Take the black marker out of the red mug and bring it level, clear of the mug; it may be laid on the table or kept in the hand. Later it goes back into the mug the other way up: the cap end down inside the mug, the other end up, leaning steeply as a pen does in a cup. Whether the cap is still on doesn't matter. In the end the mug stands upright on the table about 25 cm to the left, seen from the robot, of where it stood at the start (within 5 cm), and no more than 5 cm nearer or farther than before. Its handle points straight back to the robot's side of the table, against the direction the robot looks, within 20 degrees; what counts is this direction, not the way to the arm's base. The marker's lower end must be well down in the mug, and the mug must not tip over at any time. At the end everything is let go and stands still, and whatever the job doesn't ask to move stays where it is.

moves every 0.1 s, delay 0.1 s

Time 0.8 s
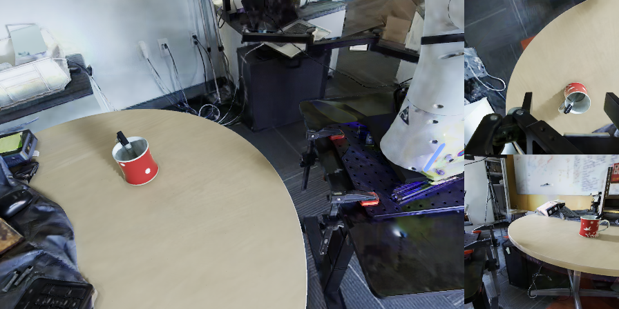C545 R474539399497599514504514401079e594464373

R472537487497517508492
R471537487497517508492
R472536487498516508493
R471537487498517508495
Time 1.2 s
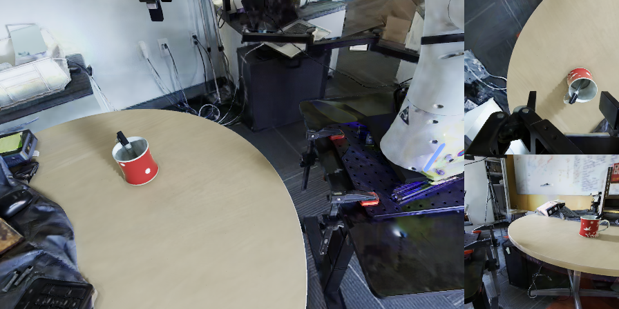C545 R465550395492599513488512401071e588464373

R471538487498517509495
R471537488499517508495
R471538490499517508500
R471538491500517508500
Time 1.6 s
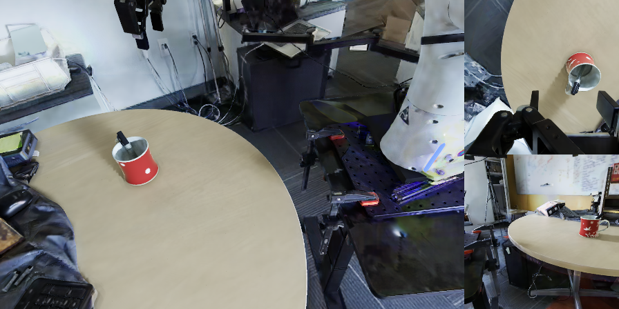C545 R457561392487598513471509405066e581465373

R471538492501516508500
R471539492502516508492
R471539491502516508492
R471539491502515508494
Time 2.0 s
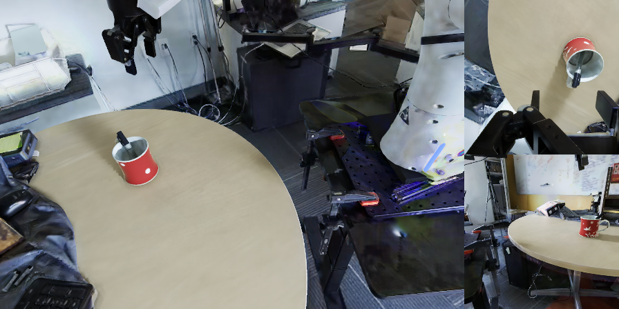C545 R449573389481597515456506410061e573468372

R470539492503515508500
R469539493503515508500
R468538494503515507500
R466537496503515507493
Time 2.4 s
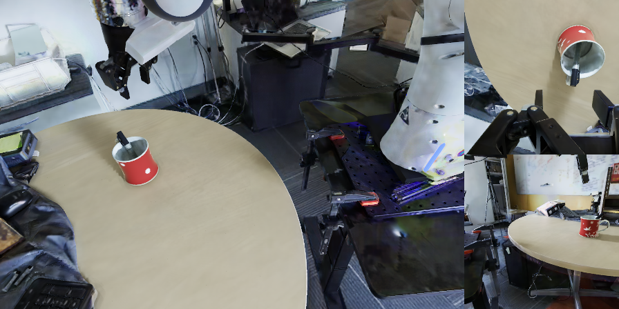C545 R442585386477595520443503418058e563472371

R467534498504514507493
R469530500504513507495
R472526500504511506500
R477517501503507504500
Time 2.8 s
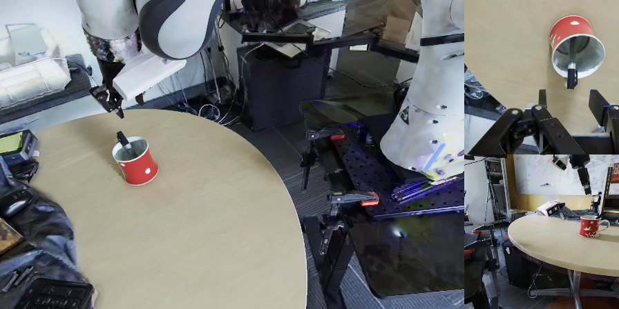C545 R435597385475593526431501427051e553477369

R480512502503506504500
R482509503503505504500
R484508503503505504500
R485508502503504503500
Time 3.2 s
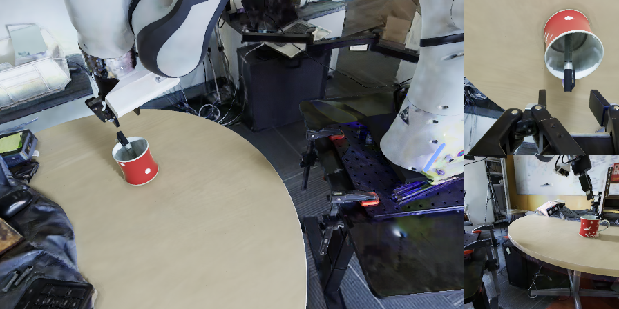C545 R432601384474593528428501431051e549480367

R486508502503504503500
R486508502503504503500
R487507502503504503500
R488507502502503503500
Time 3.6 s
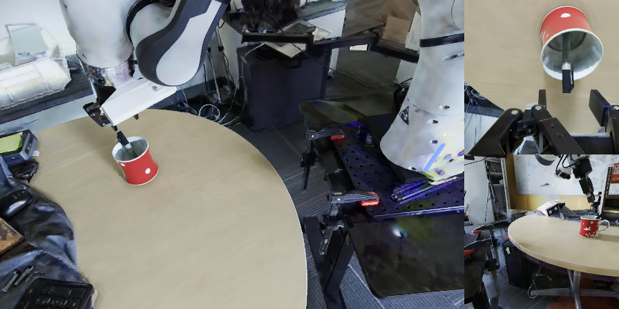C545 R430603384474592530425501433051e546483366

R489504502502502502500
R491501502502501502500
R492499502
R493498502
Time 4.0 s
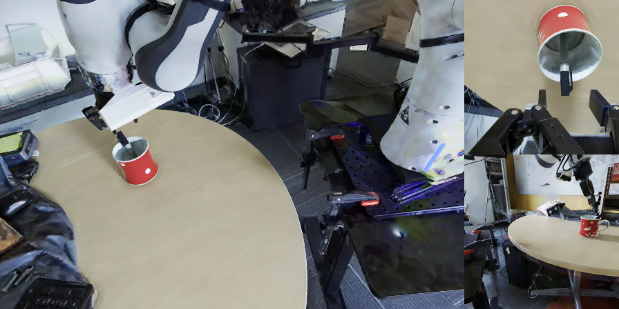C545 R429605384474592530424500434051e545484365

R493498502
R494499503
R495499502
R496500501
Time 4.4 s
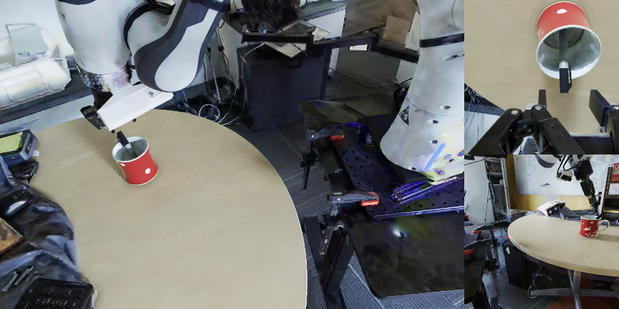C545 R428605384473591531424500435051e545484365

R498500500
hold
hold
hold
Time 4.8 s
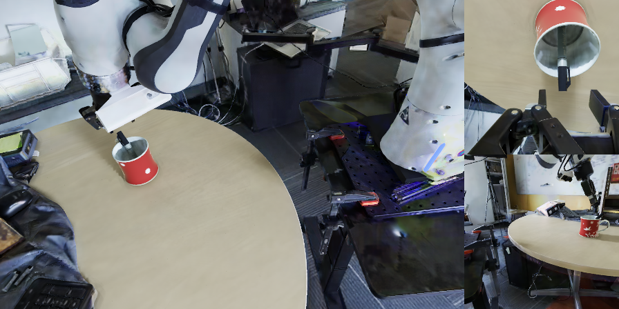C545 R427605385473591532424500435051e544485364

hold
R496511504500499500491
R491521508500499500491
R487532511500498500487
R483539514500498500494
R484535513500498499495
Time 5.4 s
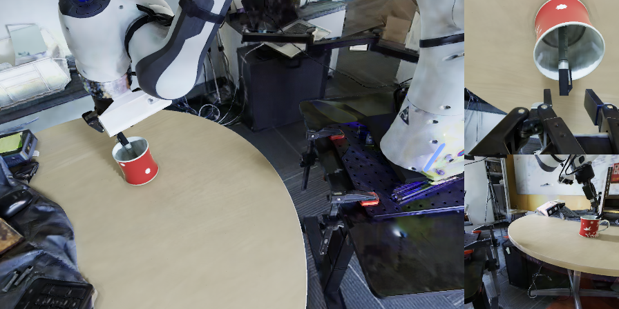C545 R426610386472591532424500434039e541488364

R485529512
R488518508
R491510505
R494505503
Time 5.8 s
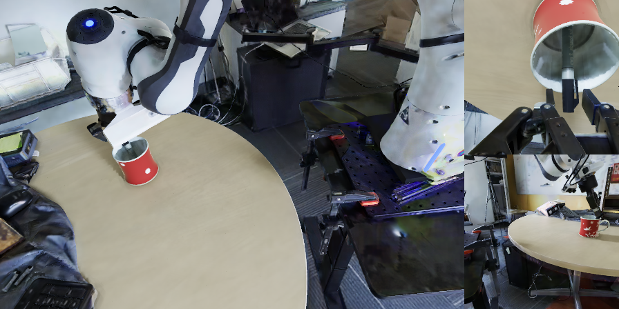C545 R422618389473590533425501434036e535494364

R496503502
R498502502
R499502502
R499501502
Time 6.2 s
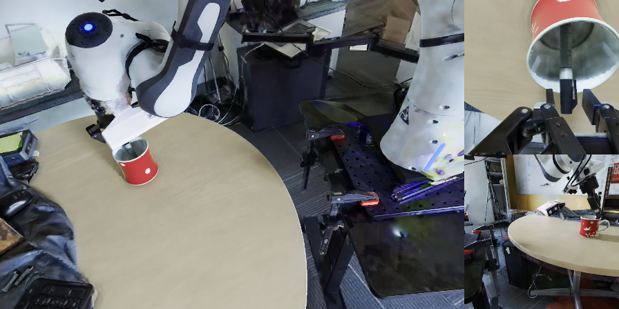C545 R421619389472590533425501434036e534495364

R499501502
R499501502
hold
R500502499498499500463
R500502497498500500463
R501501497499500500466
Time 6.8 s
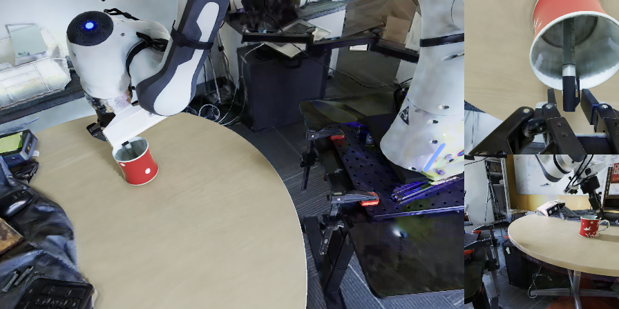C545 R421619391472590532426501433028e534495365

R501501497499500500476
R501500498499500500483
R501500498499500500483
R497492503500500500483
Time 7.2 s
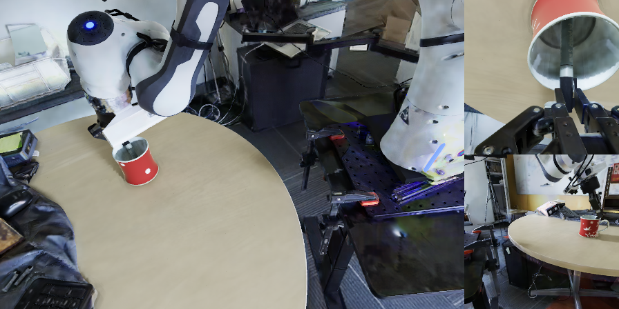C545 R421620390472591531426500433017e534495366

R494484508
R489474513498500498490
R487466518497501496490
R488462521493501491490
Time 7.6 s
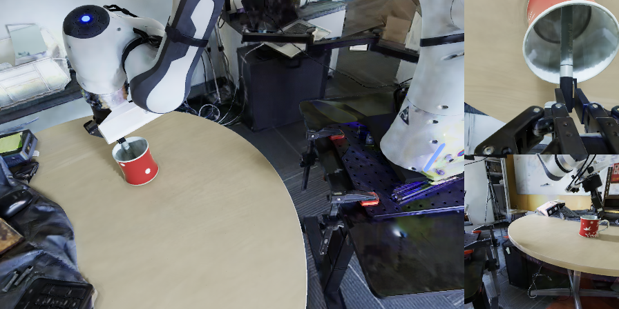C545 R418617391472591530426499433017e534495367

R489460521489501488490
R490462518486500485490
R490465516485500484490
R491472512486500486490
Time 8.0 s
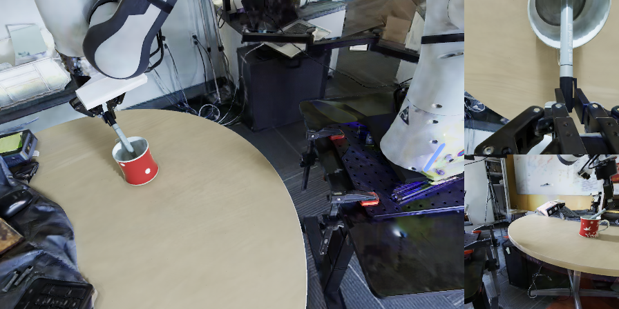C545 R415606397482597519425499434017e534495375

R489481509488500488490
R491493505493500491490
R493501502497500494490
R495504500499500496490
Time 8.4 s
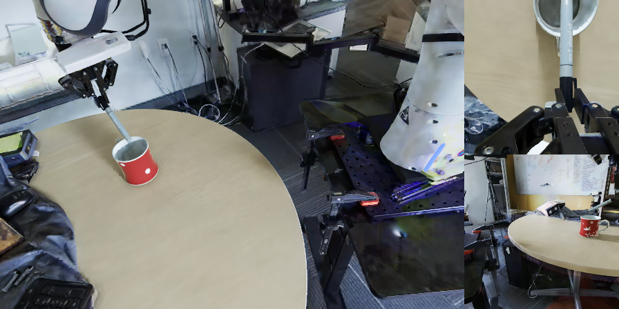C545 R413599400492599507425498433017e533498381

R498504499
hold
R501499501
R501498502
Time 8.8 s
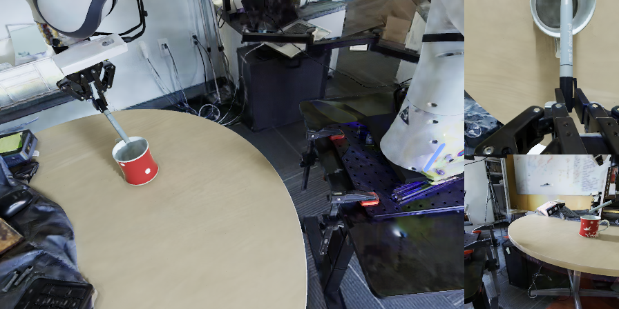C545 R412600400494600506426499433017e531501382

R501499501
hold
hold
hold
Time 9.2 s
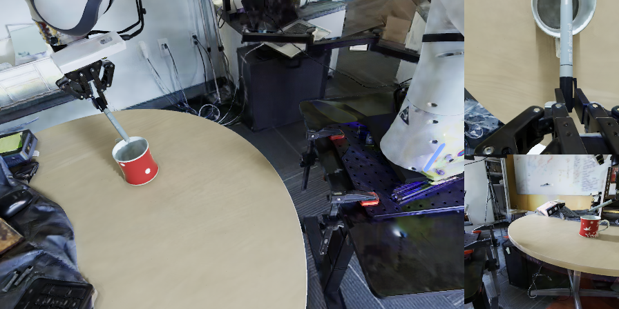C545 R412600400495600506426500433017e530502382

hold
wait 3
R512504504497504497490
R523509507494507494490
R535514510489511491490
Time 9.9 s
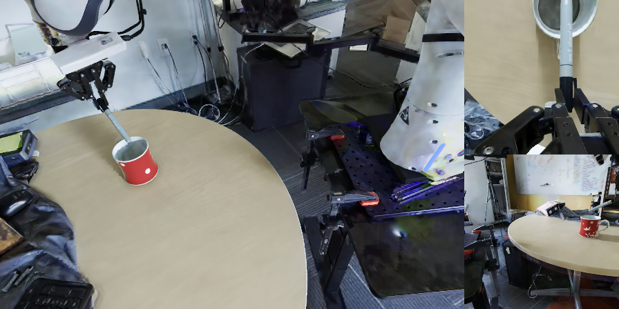C545 R413601400496600505425501434017e531502382

R543517513486514490490
R538515511487512492490
R540516509486513492490
R542516505485513492490
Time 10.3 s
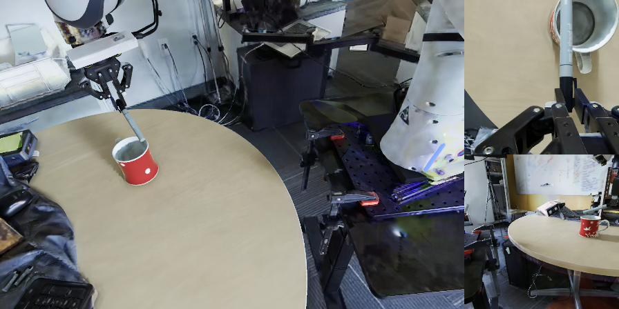C545 R423605405506600494418501443017e531502386

R538513501486511493490
R538517501486511494490
R538521501485511494490
R539524501485511494490
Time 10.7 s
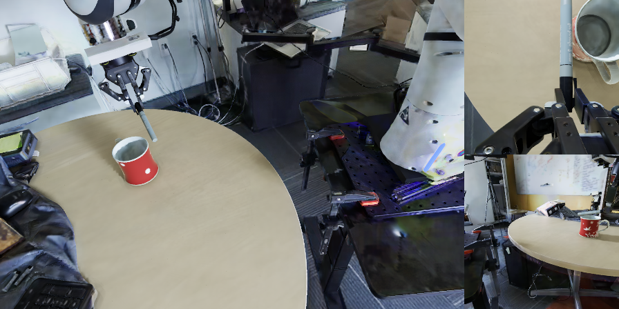C545 R432611407512597481412502453017e533502391

R534531501486509495490
R528537500488507497490
R523542498489506498490
R516533496492505499490
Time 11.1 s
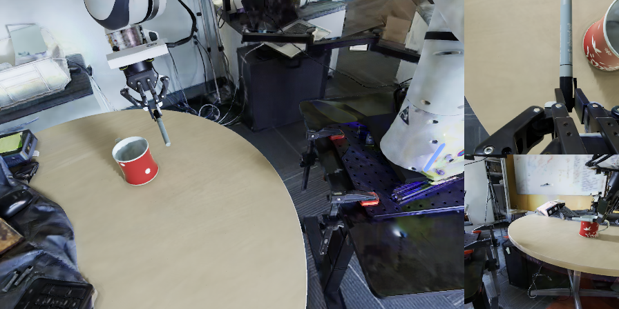C545 R443622409516593467407503462017e533504396

R510533496494504500490
R505531497495503502490
R503529497495503502490
R502527498496503502490
